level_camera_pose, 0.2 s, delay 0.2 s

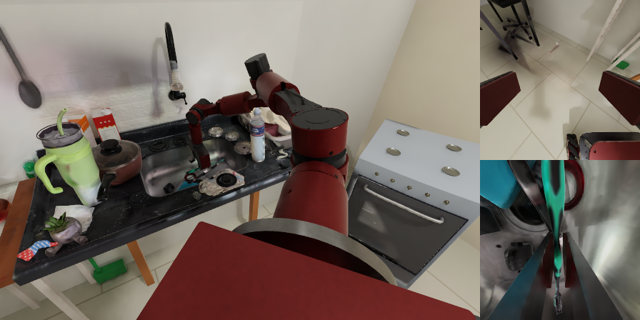R -175 677 848, -1 98 19, -46 -17 87, 9. L -557 736 -292, -70 65 28, 36 -2 93, 92. Base. Head -69 37. Camera 606, 1 60 80, 100 -1 0
R456669462499598519454483587009 L361684177430565528536498593092 B500500500 E500500

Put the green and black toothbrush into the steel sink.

R456671462499598519454483587000
